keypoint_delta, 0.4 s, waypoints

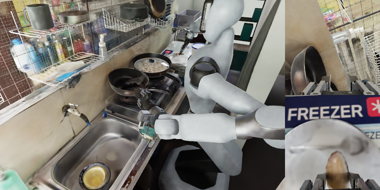R 393 704 1768, -32 93 16, 46 0 89, 41. L -27 511 781, -42 -1 91, 32 -94 14, 30. Camera 998, 0 57 82, 100 0 0

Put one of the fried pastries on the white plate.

R501522507501500504497500496 L500500500502496501499504500
